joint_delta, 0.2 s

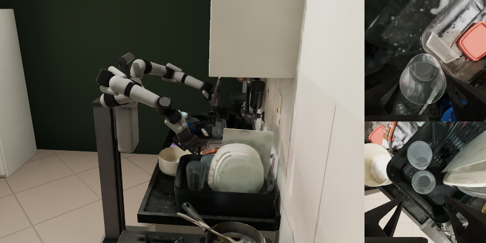R joints -21 119 -19 -113 60 21 -55, 395 -445 226, 29 29 -91, 71 -71 0, 90. L joints -61 52 -62 -78 40 43 -40, 520 295 92, 23 -24 -94, -70 -71 0, 89. Camera 499 -1749 847, -10 93 -34, 99 11 0

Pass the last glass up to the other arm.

R500501499500503501493501 L501503502497501493503501
